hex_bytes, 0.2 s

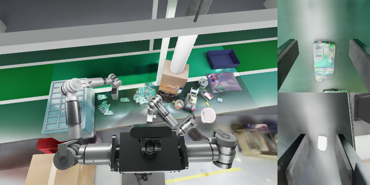R 94 1281 444, 0 100 -1, -11 -1 -99, 23. L -203 1207 644, 1 100 0, -3 0 100, 47. Camera 1295, 0 87 49, 100 0 0

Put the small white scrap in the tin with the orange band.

801801817800800800B9A8008008008008008006AF
